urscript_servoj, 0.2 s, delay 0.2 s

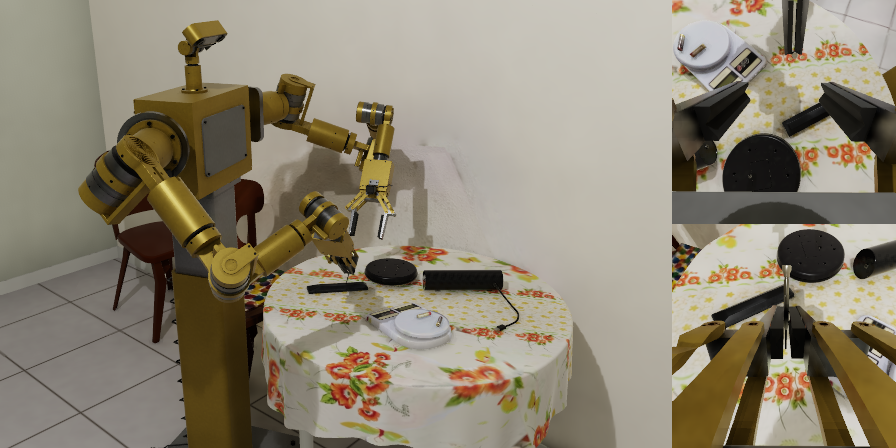R joints -45 66 50 -92 70 76 -33, 383 11 117, 0 70 -71, 100 -1 -1, 5. L joints 22 60 -34 -103 -81 81 10, 397 120 175, 1 -59 -81, -100 0 -1, 72. Camera 929 -1620 875, -32 88 -34, 94 34 0
servoj([-0.7889, 1.1574, 0.8781, -1.5986, 1.2197, 1.3225, -0.5683]) # right
rq_move(241) # right
servoj([0.3769, 1.0392, -0.5996, -1.8006, -1.4210, 1.4213, 0.1715]) # left
rq_move(52) # left

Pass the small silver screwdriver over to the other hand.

servoj([-0.7861, 1.1545, 0.8796, -1.5994, 1.2177, 1.3226, -0.5678]) # right
rq_move(252) # right
servoj([0.5503, 1.0590, -0.6474, -1.8408, -1.3224, 1.2573, 0.1963]) # left
rq_move(90) # left
